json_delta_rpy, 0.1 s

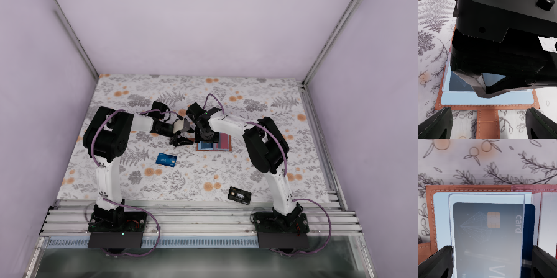R 360 -20 18, 24 -2 -97, -1 -100 1, 58. L 360 49 37, -3 -90 -44, -100 2 2, 58. Camera -110 4 850, 49 -4 -87, 0 -100 4

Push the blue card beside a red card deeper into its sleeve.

{"right": {"position": {"x": -0.3, "y": 0.8, "z": 3.1}, "rotation": {"roll": 0.1, "pitch": 0.1, "yaw": 0.0}, "grip": 0.76}}
